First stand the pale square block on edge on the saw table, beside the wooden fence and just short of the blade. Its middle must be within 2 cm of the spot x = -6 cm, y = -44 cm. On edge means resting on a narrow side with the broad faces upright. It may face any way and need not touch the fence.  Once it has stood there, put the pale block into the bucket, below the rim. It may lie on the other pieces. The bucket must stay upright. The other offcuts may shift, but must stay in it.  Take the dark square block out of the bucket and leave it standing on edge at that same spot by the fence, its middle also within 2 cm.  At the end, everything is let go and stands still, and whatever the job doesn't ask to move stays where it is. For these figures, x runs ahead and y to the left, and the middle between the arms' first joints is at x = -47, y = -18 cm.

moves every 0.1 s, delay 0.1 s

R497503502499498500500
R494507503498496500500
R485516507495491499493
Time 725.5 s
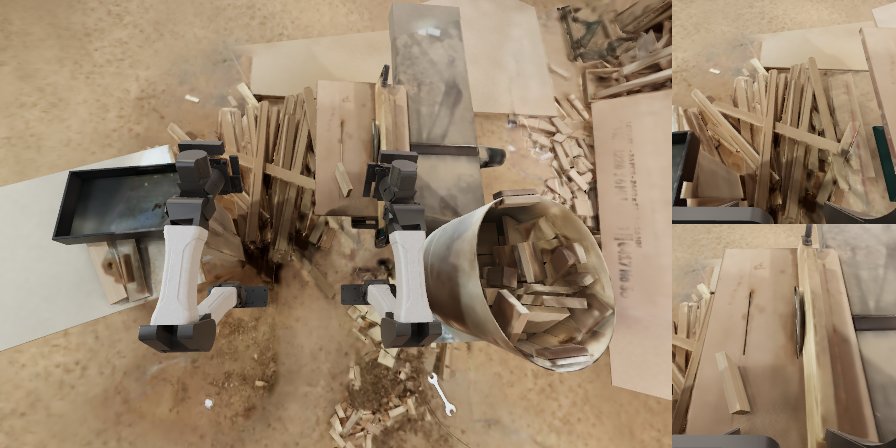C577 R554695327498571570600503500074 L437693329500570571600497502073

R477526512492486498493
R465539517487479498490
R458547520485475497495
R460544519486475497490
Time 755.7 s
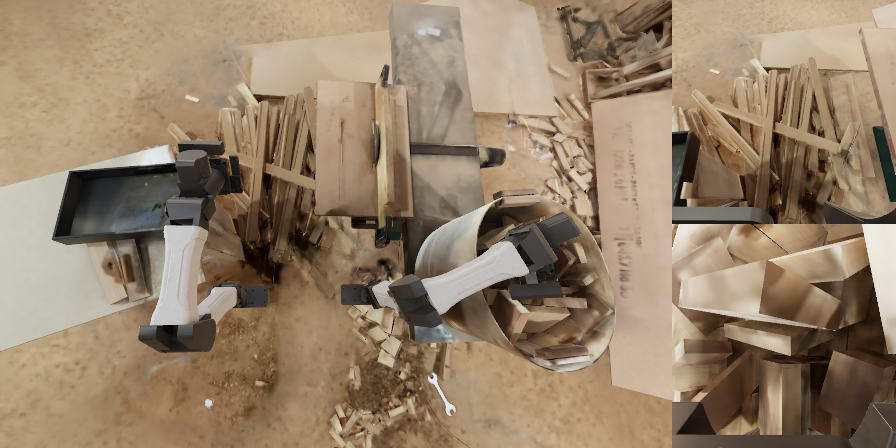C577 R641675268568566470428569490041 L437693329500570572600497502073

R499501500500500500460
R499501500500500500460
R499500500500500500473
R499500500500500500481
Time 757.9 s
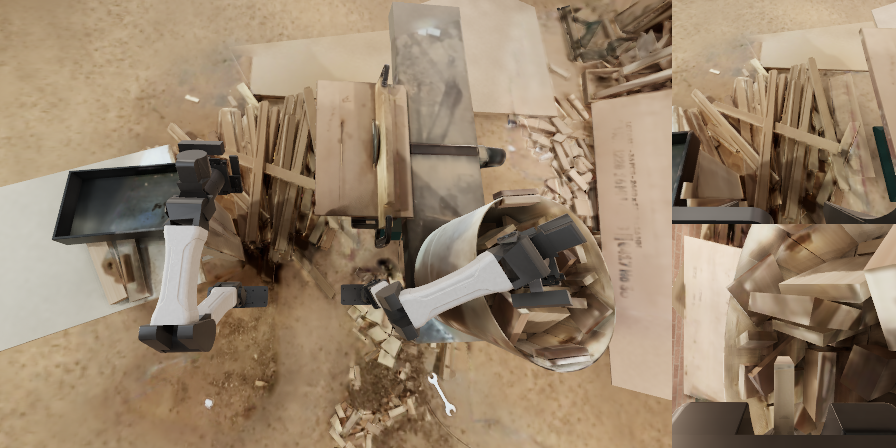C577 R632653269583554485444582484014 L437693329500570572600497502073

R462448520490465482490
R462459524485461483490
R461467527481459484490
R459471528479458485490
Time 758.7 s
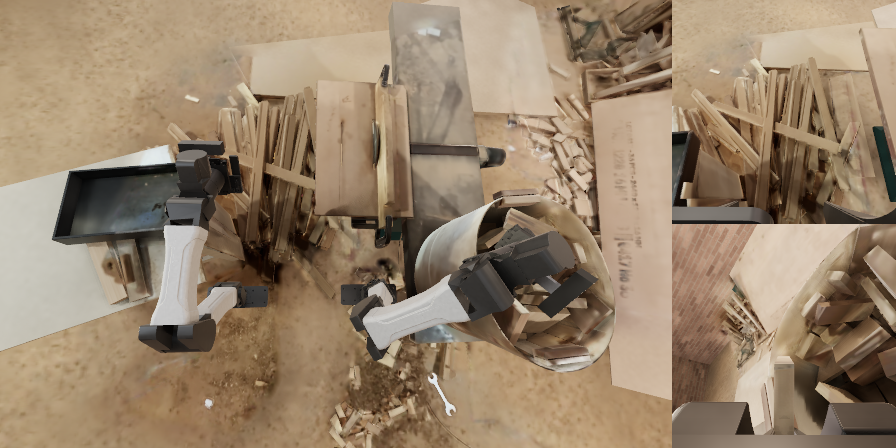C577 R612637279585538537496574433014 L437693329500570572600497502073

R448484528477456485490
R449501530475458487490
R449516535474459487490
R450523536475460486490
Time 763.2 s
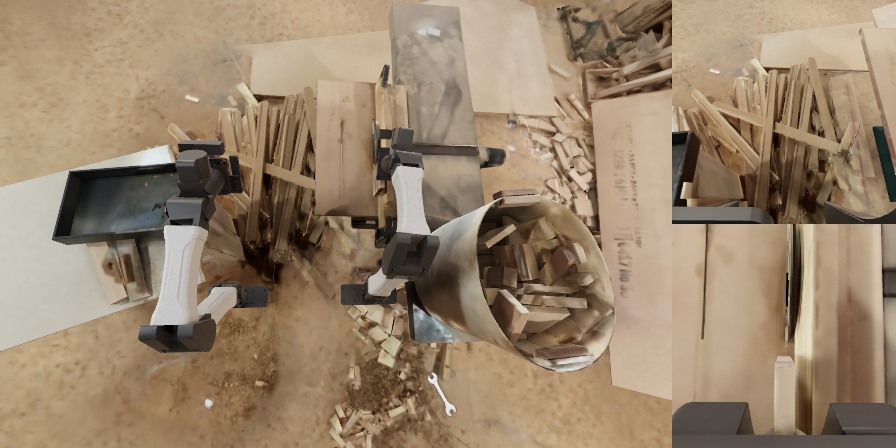C577 R562721342496593537600504500014 L437693329500570572600497502073

R500502499
R500504499
R500509498
R500515497
R500519496
R500522493
R500517493
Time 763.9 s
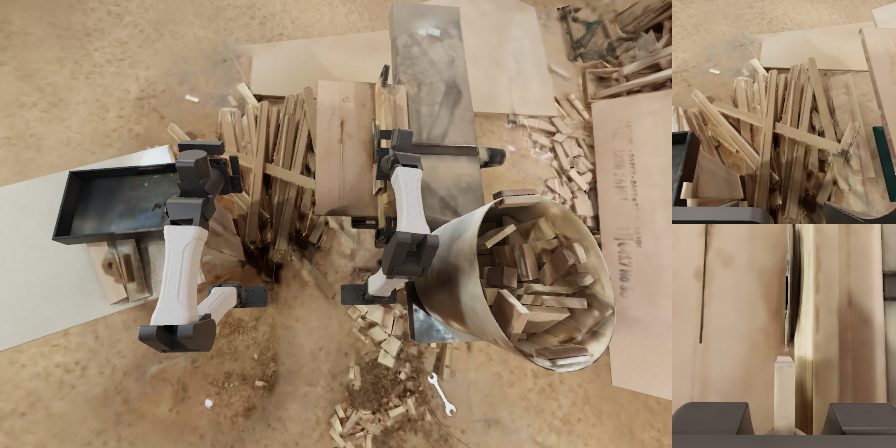C577 R562723343497592538600504501014 L437693329500570572600497502073

R500515494
R500512494
R500511493
R500511492
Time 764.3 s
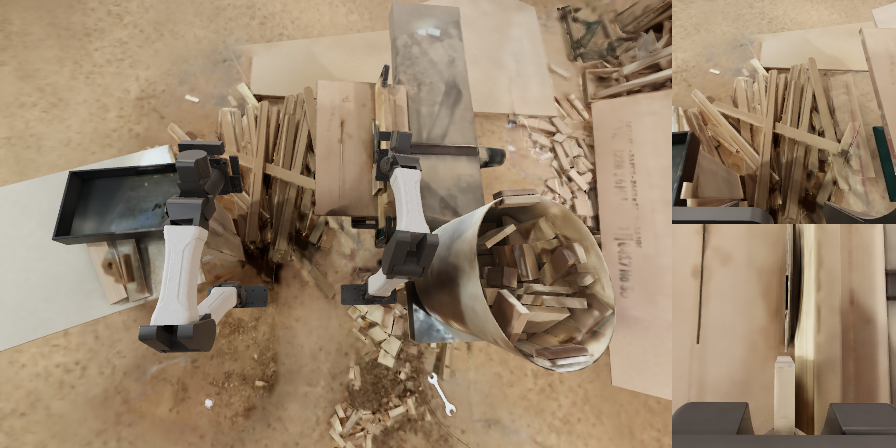C577 R562724343497592539600503501014 L437693329500570572600497502073

R500511492497500500490
R500511491497500500490
R499510491496500500490
R500508492497500500490
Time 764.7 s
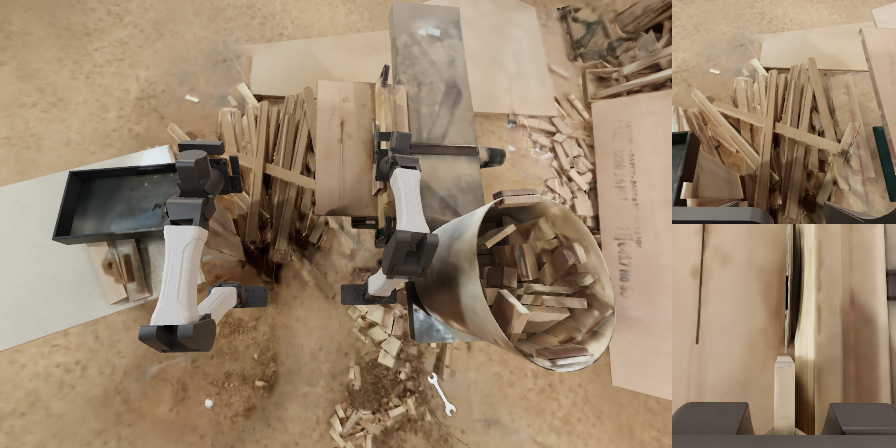C577 R562726342496592538600504501014 L437693329500570572600497502073

R500504496
R500503496
R500501498
hold
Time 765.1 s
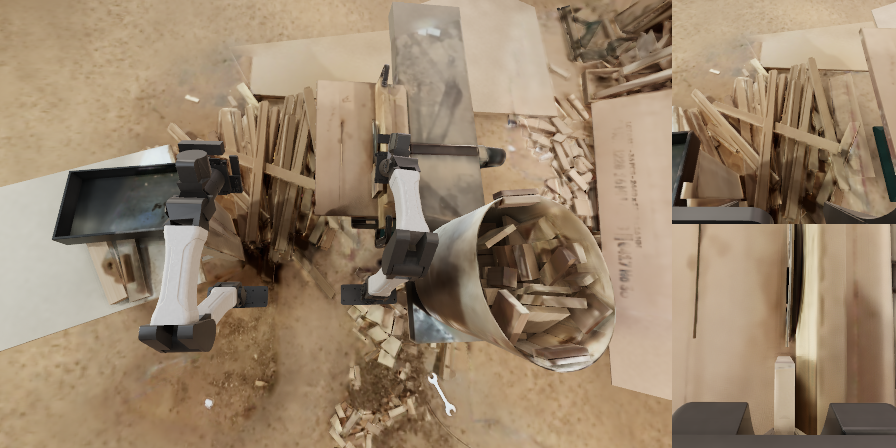C577 R562727342496593538600504501014 L437693329500570572600497502073

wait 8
R500500498499500500528
R500500498499500500528
R500500498499500500525
R500498501
R500497502
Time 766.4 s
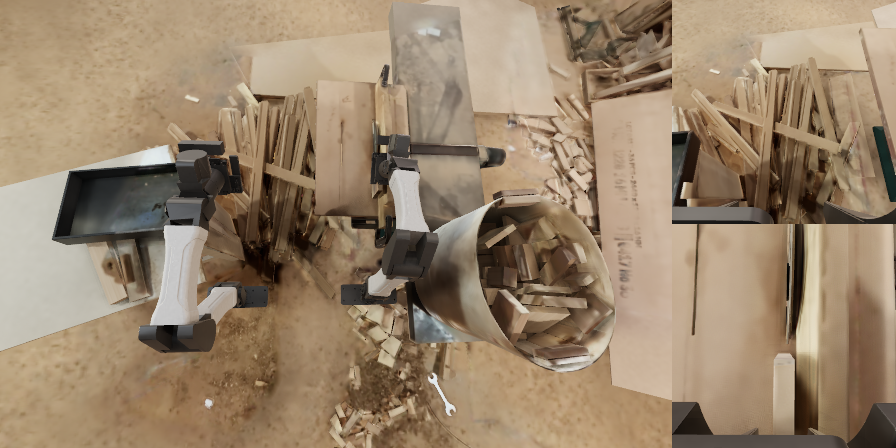C577 R562727341496593537600504501041 L437693329500570572600497502073

R500497502
R500497502
R500497502
R500494502
R500491502
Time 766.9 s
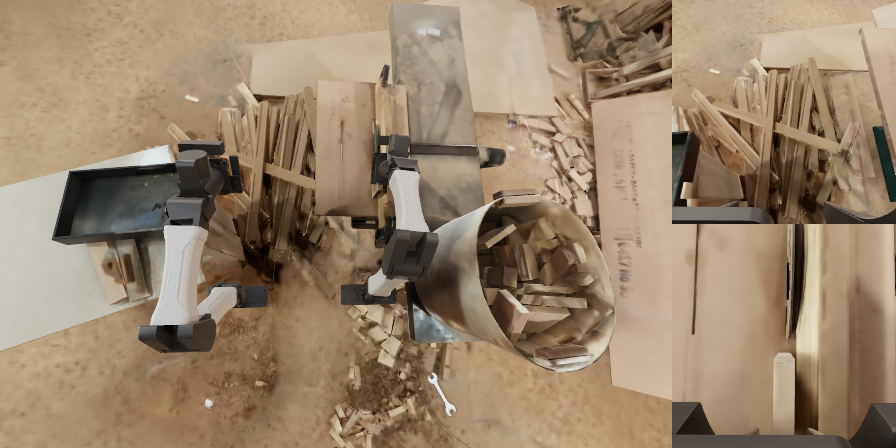C577 R562727341496593536600504501041 L437693329500570572600497502073

R501482502
R500475500
R500463495504500500505
R500455489506500500505
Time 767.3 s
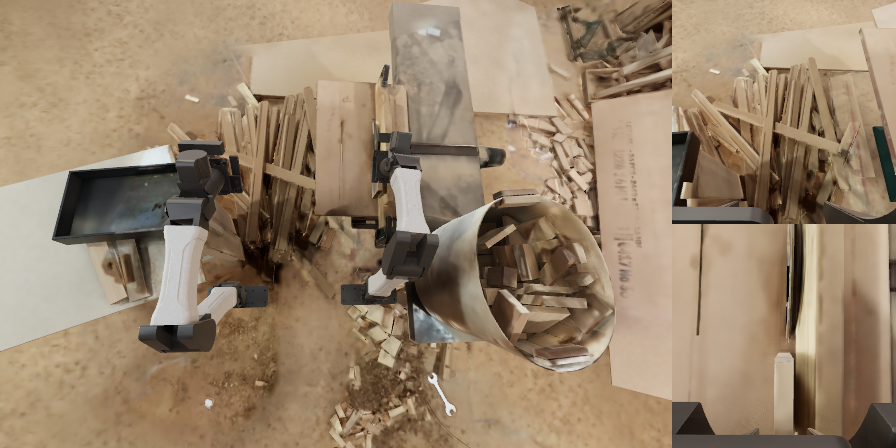C577 R562723341496593536600504501042 L437693329500570572600497502073

R501445479509500500507
R500436475513500500500
R500438476514500500500
R500447476512500501500
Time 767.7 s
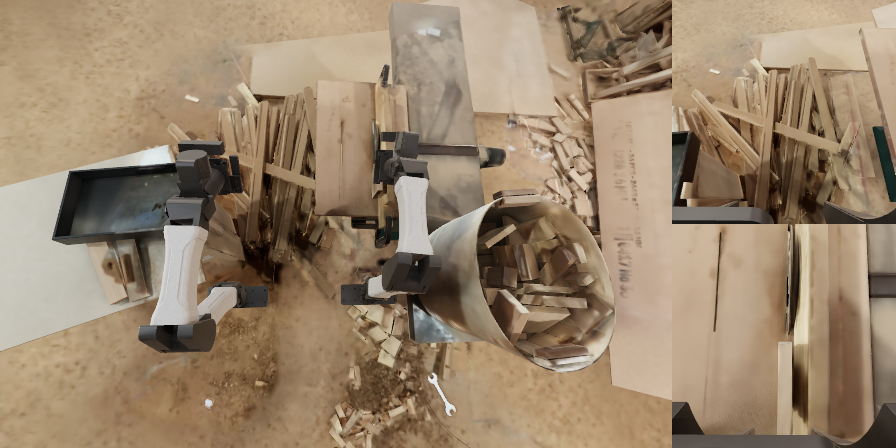C577 R561706335497589546600502501049 L437693329500570572600497502073

R501466481507500501500
R502479486504500501500
R502488492
R501491496
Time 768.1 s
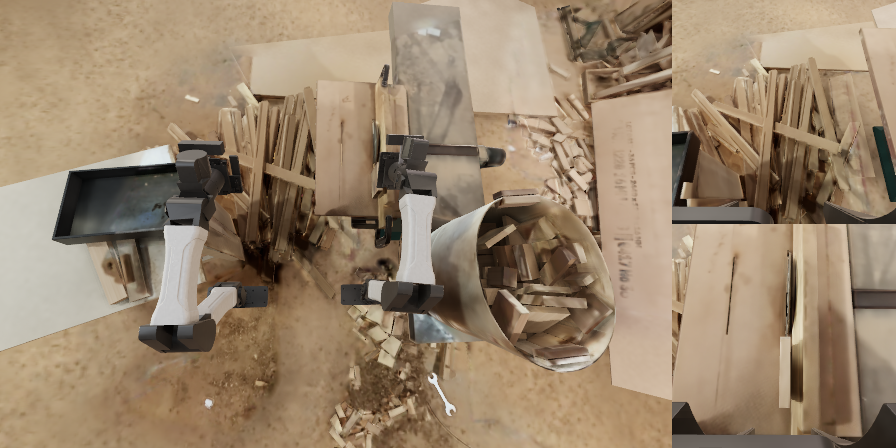C577 R561699330497586551600502502049 L437693329500570572600497502073

R501491498
R502491499
R502491499503500501500
R501491499503500501500
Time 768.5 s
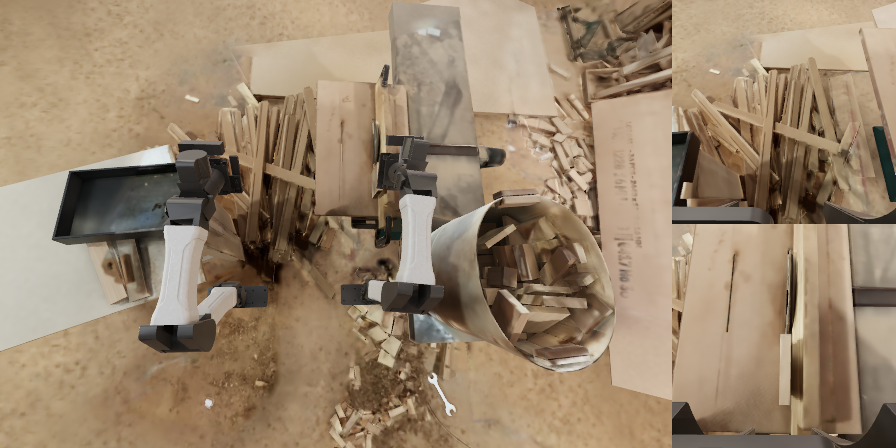C577 R561699330497586550600503502049 L437693329500570572600497502073

R501491499
R500493500
R500496500
hold
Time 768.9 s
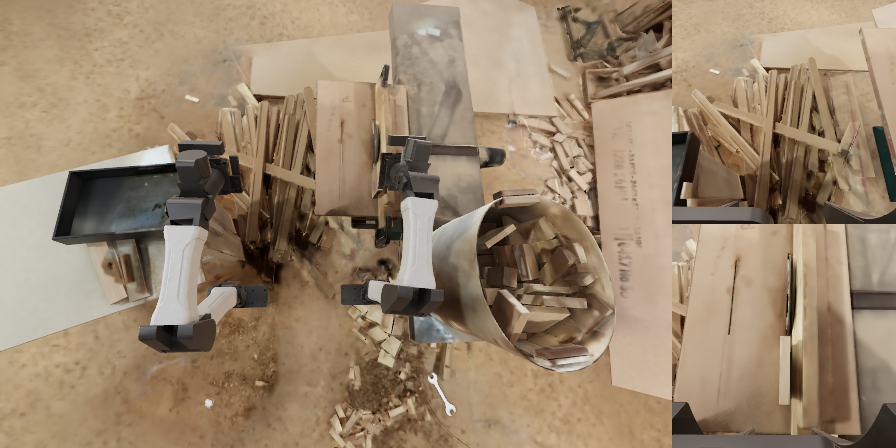C577 R561696330496585553600503502049 L437693329500570572600497502073

hold
hold
hold
hold
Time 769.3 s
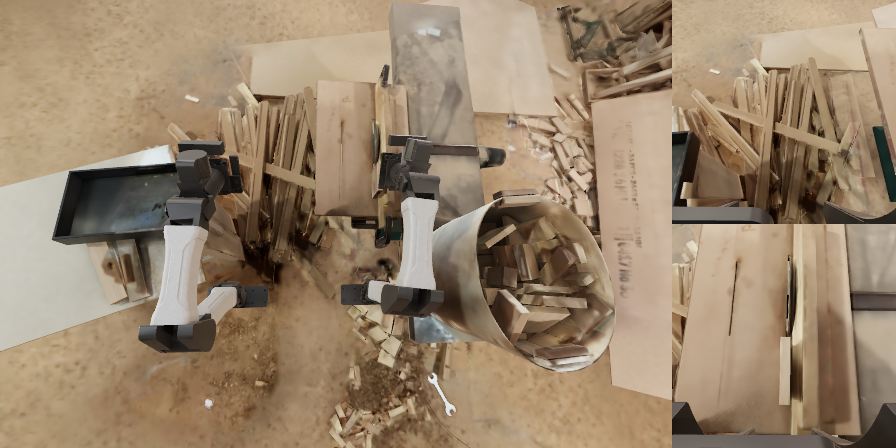C577 R561696330496585553600503502049 L437693329500570572600497502073

hold
hold
hold
hold
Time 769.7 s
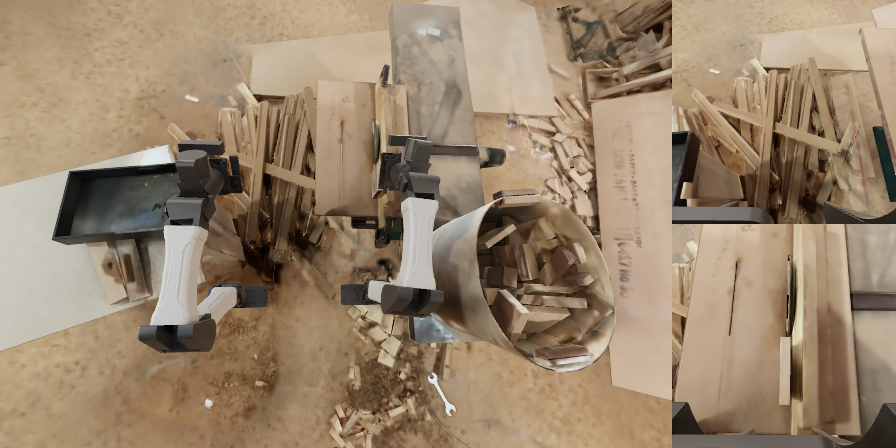C577 R561696330496585553600503502049 L437693329500570572600497502073

hold
hold
hold
hold
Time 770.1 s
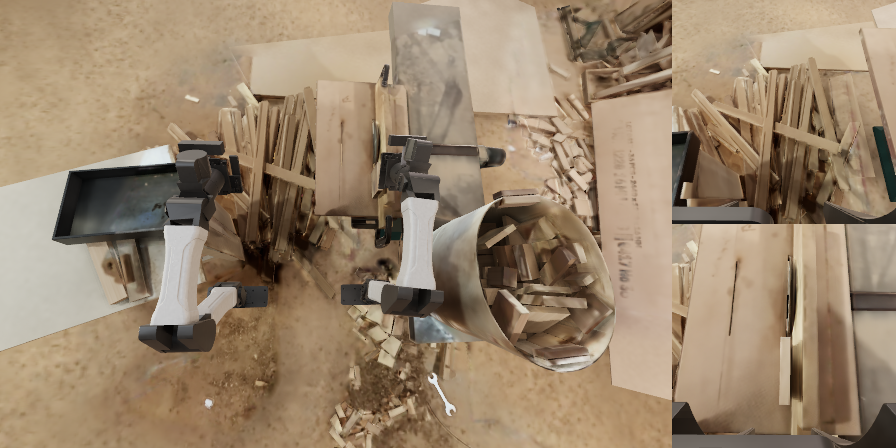C577 R561696330496585553600503502049 L437693329500570572600497502073

done
